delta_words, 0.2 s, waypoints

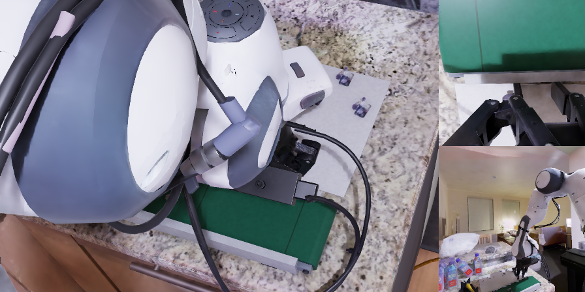R -64 834 477, 3 100 8, -93 -1 38, 39. Camera 863, -14 84 52, 99 16 0

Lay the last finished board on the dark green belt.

R right 2 down 6 away 4 tipaway 1 ccw 1 tipright 1 open 1
